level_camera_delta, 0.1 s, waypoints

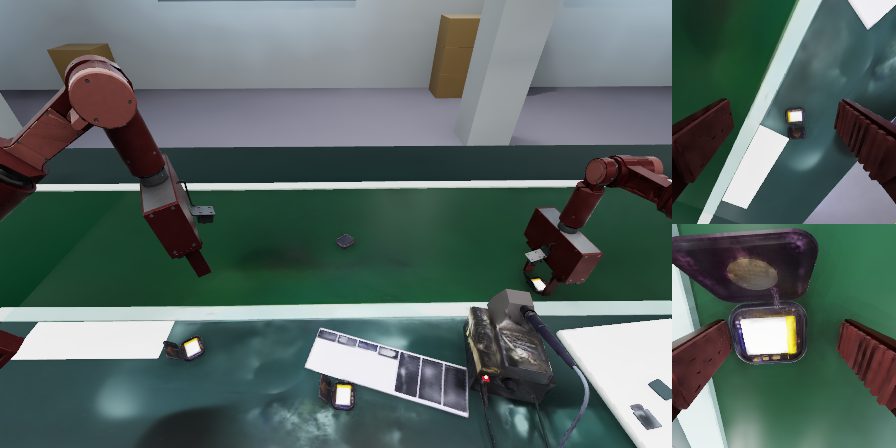R 493 597 525, 0 100 0, -8 0 100, 70. L -245 396 407, 10 99 5, 47 0 -88, 70. Base. Camera 612, 0 63 78, 100 0 0

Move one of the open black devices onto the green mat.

R499500499500499500499 L500499500500500500499 B500500500
